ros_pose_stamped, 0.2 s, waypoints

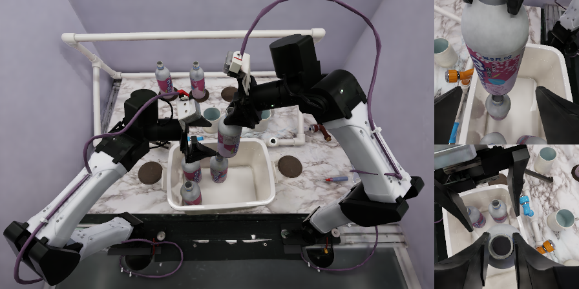R 226 -9 407, 17 87 -46, 98 -19 0, 26. L 214 36 321, 13 -97 -21, -99 -14 3, 92. Camera -112 25 855, 49 -1 -87, -2 -100 0
right_pose: {position: {x: 0.2256, y: -0.0090, z: 0.4067}, orientation: {x: -0.660, y: -0.544, z: -0.399, w: 0.329}}
right_gripper: {position: 0.0257}
left_pose: {position: {x: 0.2139, y: 0.0363, z: 0.3210}, orientation: {x: 0.593, y: -0.504, z: 0.467, w: 0.420}}
left_gripper: {position: 0.0922}

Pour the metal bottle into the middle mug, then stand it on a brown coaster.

right_pose: {position: {x: 0.2252, y: -0.0086, z: 0.4053}, orientation: {x: -0.658, y: -0.545, z: -0.398, w: 0.333}}
right_gripper: {position: 0.0190}
left_pose: {position: {x: 0.2188, y: 0.0313, z: 0.3297}, orientation: {x: 0.583, y: -0.505, z: 0.479, w: 0.418}}
left_gripper: {position: 0.0924}
